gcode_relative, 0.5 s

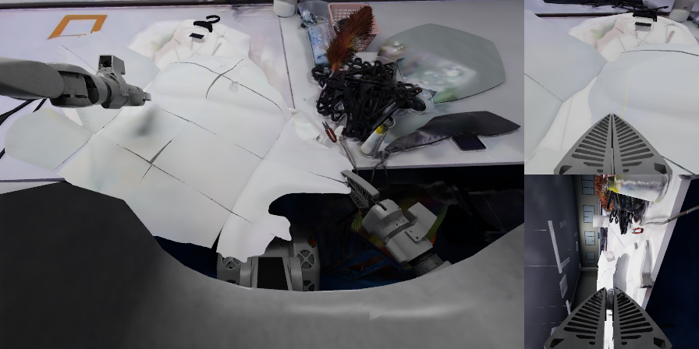R 178 -202 143, 89 42 -14, -13 -6 -99, 11. L 518 447 127, 71 2 -70, 2 -100 -1, 0. Base. Head 0 60. Camera -110 26 653, 50 1 -87, 0 -100 -1

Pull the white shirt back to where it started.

T1 G91 G1 X0.5 Y-1.4 Z-2.1 A-0.1 B0.0 C-0.1 S6.3
T2 G91 G1 X2.0 Y2.2 Z2.9 A0.3 B-0.6 C0.2 S0.0
